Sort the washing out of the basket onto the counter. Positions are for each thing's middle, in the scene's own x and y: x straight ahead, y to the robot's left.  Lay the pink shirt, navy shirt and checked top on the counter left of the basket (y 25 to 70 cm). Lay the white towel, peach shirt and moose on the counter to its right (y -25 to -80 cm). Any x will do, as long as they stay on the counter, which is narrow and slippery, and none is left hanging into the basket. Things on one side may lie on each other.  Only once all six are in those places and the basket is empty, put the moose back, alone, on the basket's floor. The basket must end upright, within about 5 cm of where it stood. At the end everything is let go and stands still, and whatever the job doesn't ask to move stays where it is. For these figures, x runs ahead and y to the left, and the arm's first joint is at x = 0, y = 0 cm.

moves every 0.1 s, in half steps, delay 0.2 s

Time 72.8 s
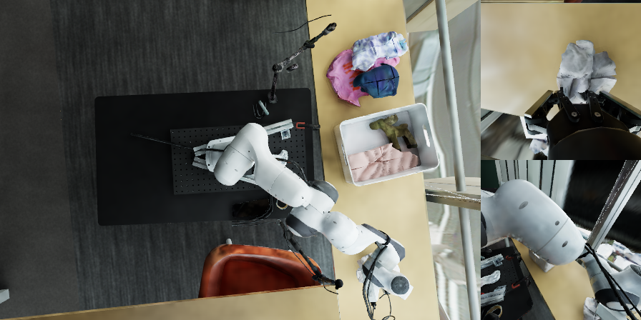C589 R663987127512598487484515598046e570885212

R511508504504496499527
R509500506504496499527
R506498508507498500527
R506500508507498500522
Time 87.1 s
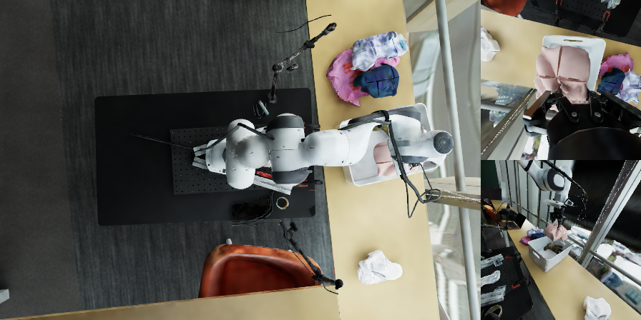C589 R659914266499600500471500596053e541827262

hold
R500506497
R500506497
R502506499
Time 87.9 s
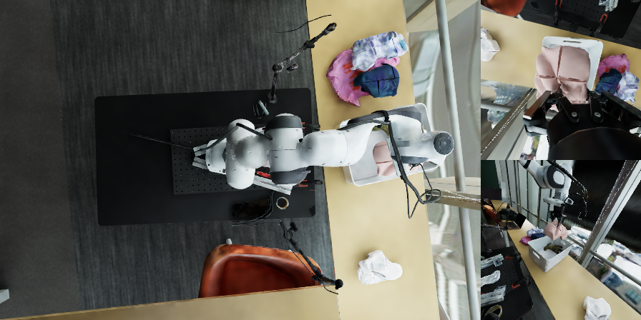C589 R659913266499600500471500596053e540826262

R502504499
hold
hold
hold
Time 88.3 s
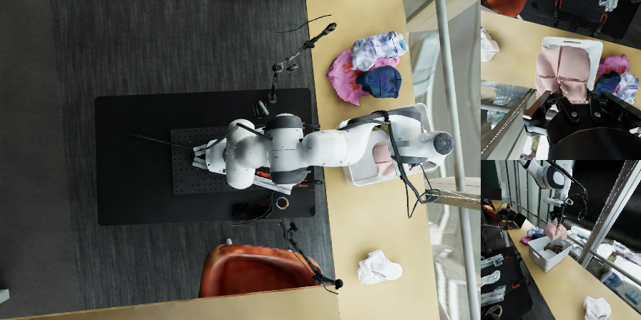C589 R658913266499600500471500596053e541826261

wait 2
R504500469
R505500441499502496490
R507500391
R508500356498504494490
R508500330498504494490
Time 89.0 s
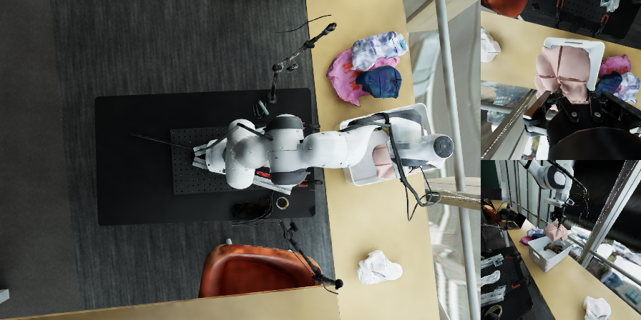C589 R658913260499600500471500596053e541826260

R510500322498504494490
R512506322498504494490
R518510323498504494490
R525520325498504494490
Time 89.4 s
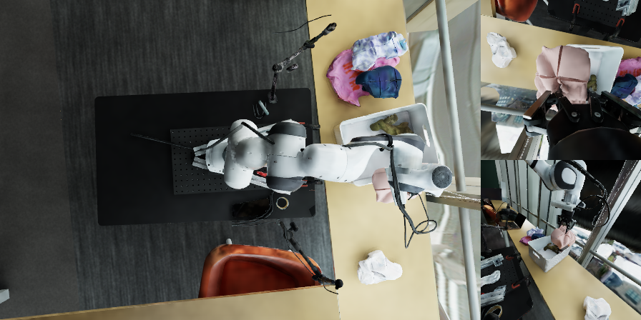C589 R657914232501600499474501597053e541827255

R529530327498504494490
R532546327496504495490
R533558329496504495490
R534570333496502495490
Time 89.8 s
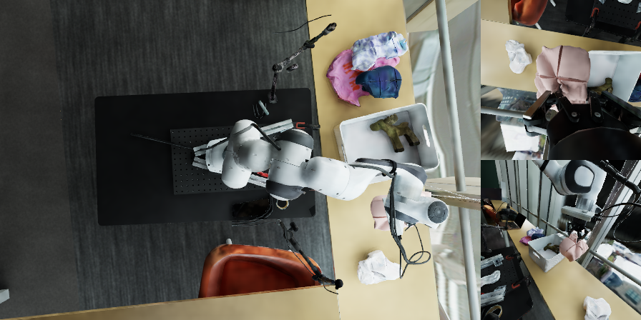C589 R657917205502600498477502597053e545830248

R535580335496502495490
R535584335496504495490
R535586335495504494490
R536586334495504494490
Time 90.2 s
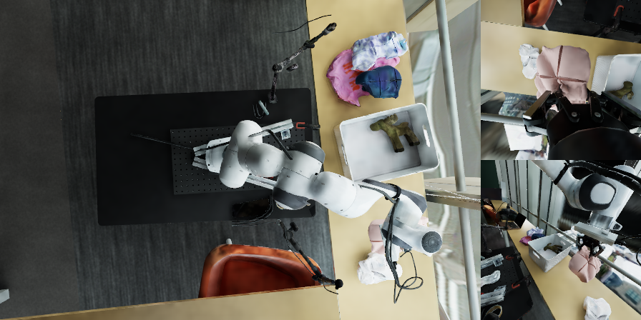C589 R658929181503600497479503598053e553837240

R535586332495502494490
R536586346495502494490
R536586359495502494490
R537590384495500496490
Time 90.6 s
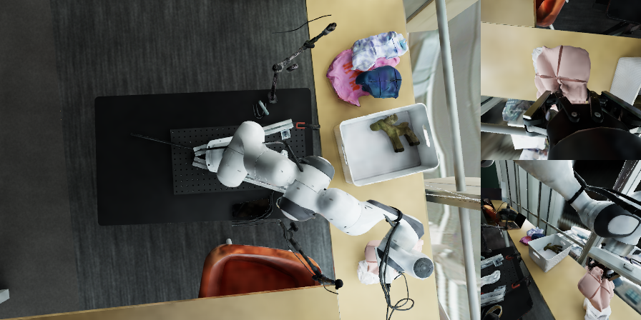C589 R658943157505600497482504598053e560848229

R537594401495498496490
R539596420495498496490
R538598431495498496490
R536588445496498495490
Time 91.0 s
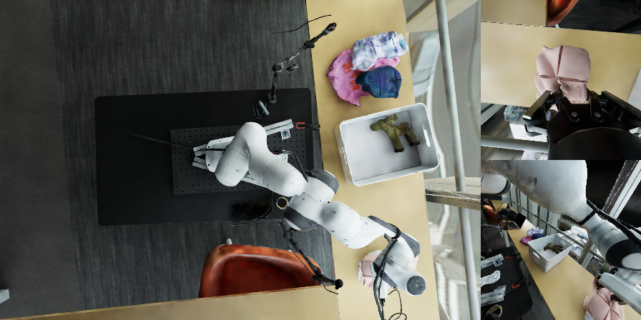C589 R658957142505600496483504598053e565862220

R534576459496498495490
R531566471496498495490
R528558481496496495490
R526538488496496495490
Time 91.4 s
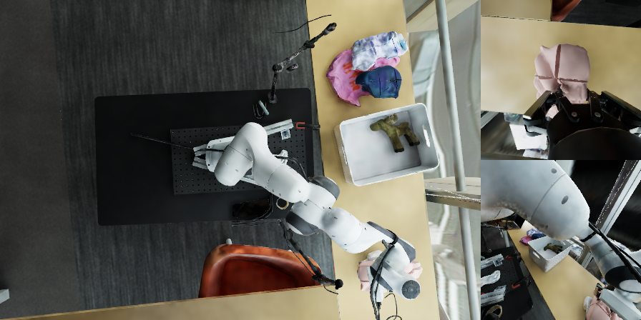C589 R660971136505600496483504599053e568873215

R524522492496498495490
R521508491496498495528
R520500493498498497528
R518500494498498497528
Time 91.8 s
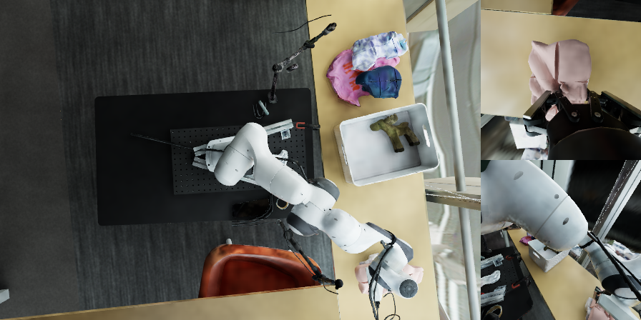C589 R661975136505600496483505598053e569878214

R516502495498498497521
R513504497499498498513
R509504498
R506504498
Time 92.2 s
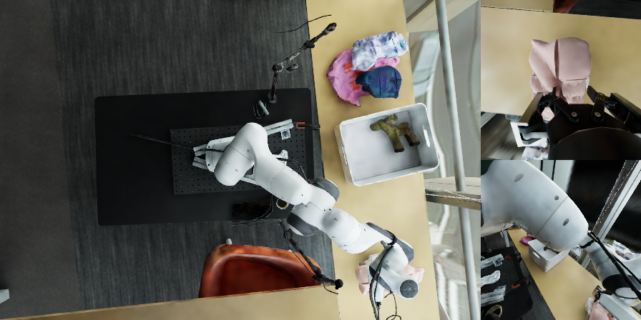C589 R662975135506600496482506598080e570879214

hold
hold
hold
R497496502
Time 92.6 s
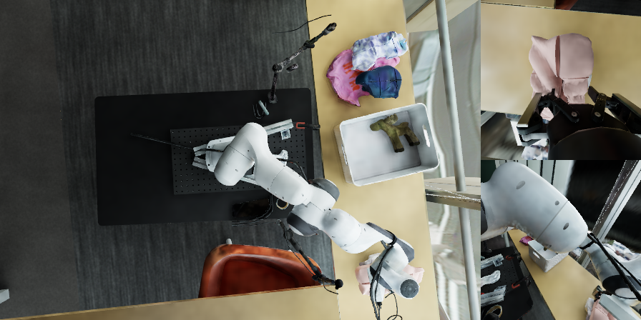C589 R663976135507600495482506598081e570880214

R497498502
R497498502
R497498502
R497498502
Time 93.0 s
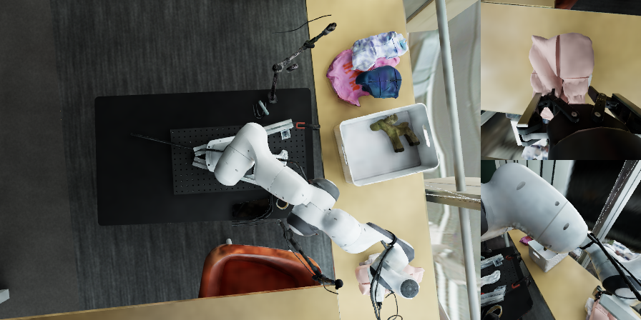C589 R663976134507600495482506598081e570881214

R497498502
R497498502
R497498502
R497498502
R497498502
R497498502
R497498502
R497498502
R497498502
R497498502
R497498502
R497498502
R497498502
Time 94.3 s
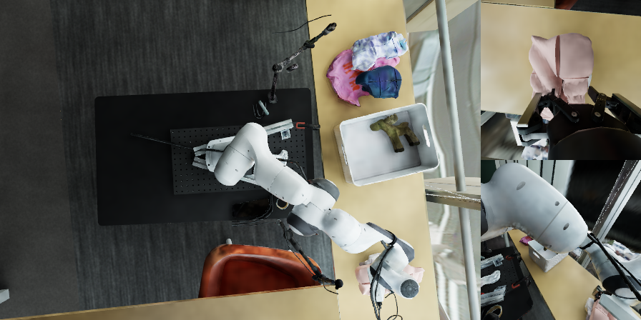C589 R663976135507600495482506598081e570881214

hold
hold
hold
hold
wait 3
